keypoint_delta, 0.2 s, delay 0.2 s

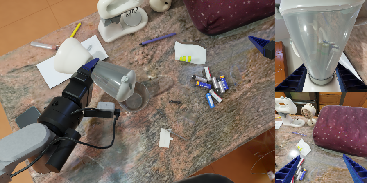R 338 667 355, -50 60 63, 79 2 61, 103. L -119 753 269, 40 43 81, -20 90 -38, 61. Camera 886, 0 97 26, 100 0 0

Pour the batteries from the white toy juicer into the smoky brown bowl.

L521493488487461526482536489
